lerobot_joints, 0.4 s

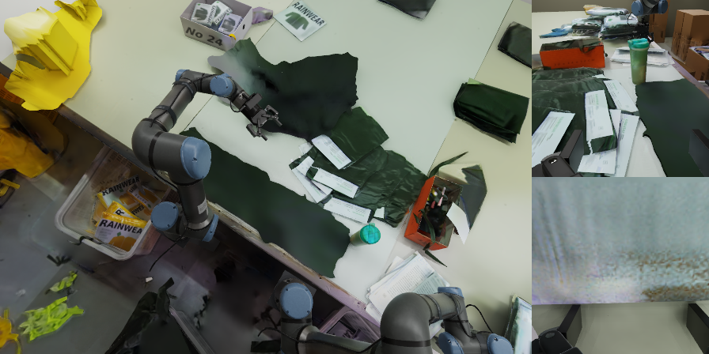R joints -149 -125 -97 -49 90 -127, 212 -921 1, 0 0 -100, 92 -39 0, 88. L joints -72 -109 -92 -124 33 149, 530 104 265, -17 -94 -31, -98 18 0, 88. Camera 14 -164 1334, 29 17 -94, 52 -86 0
{"right_j1.pos": -149.3, "right_j2.pos": -124.7, "right_j3.pos": -96.6, "right_j4.pos": -49.2, "right_j5.pos": 89.9, "right_j6.pos": -127.2, "right_grip.pos": 100, "left_j1.pos": -72.2, "left_j2.pos": -109.4, "left_j3.pos": -92.4, "left_j4.pos": -123.6, "left_j5.pos": 33.2, "left_j6.pos": 148.9, "left_grip.pos": 100}

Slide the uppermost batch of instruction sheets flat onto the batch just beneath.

{"right_j1.pos": -149.3, "right_j2.pos": -123.0, "right_j3.pos": -95.7, "right_j4.pos": -51.8, "right_j5.pos": 89.9, "right_j6.pos": -127.3, "right_grip.pos": 100, "left_j1.pos": -72.2, "left_j2.pos": -109.4, "left_j3.pos": -92.4, "left_j4.pos": -123.6, "left_j5.pos": 33.2, "left_j6.pos": 148.9, "left_grip.pos": 100}
